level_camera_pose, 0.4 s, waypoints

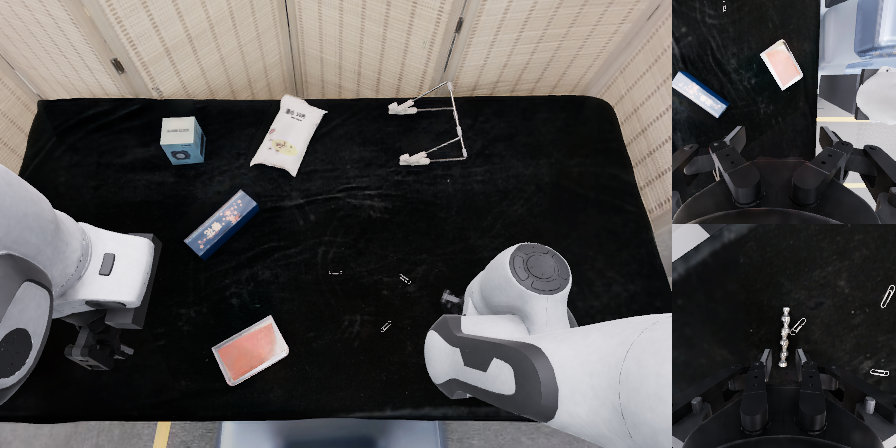R 232 808 152, 0 100 -1, -88 0 48, 30. L -272 543 115, -1 100 -4, -3 -4 -100, 85. Camera 844, -2 91 40, 100 2 0
R558702288500600499412500548030 L432636279499600496497496400085

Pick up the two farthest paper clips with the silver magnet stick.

R558707288501600500413501549030
